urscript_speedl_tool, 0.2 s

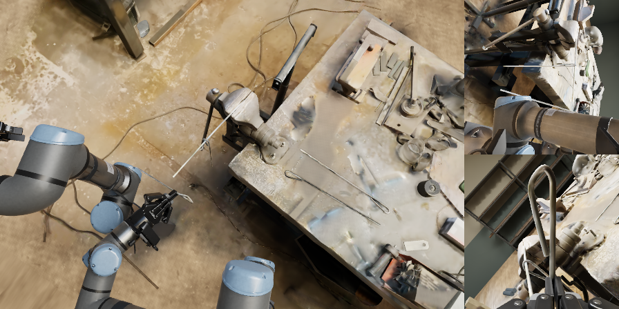R -196 1025 142, 69 23 69, 37 71 -60, 6. L -658 921 315, 87 50 0, 50 -86 -6, 88. Camera 1311, 0 96 26, 100 0 0

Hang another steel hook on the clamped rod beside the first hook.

speedl(in_tool([-0.178, 0.104, 0.064, 0.42, 0.24, -1.45]), a=5) # right
rq_move(255) # right
speedl(in_tool([0.000, 0.000, 0.000, 0.00, 0.00, 0.00]), a=5) # left
rq_move(0) # left
